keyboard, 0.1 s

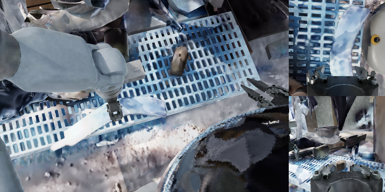R 281 848 331, -73 20 65, 68 11 73, 26. L -98 958 300, -4 100 1, 34 2 -94, 77. Camera 1657, 0 94 33, 100 0 0

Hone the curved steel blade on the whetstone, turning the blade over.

R> x1 L> d1
